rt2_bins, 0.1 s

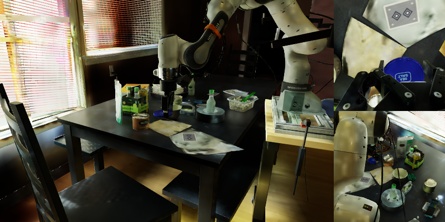R 548 346 105, -1 -1 -100, -10 99 -1, 78. Camera 200 1341 478, 32 -89 -32, -94 -34 0

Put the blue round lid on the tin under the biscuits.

0 139 124 131 128 128 128 86
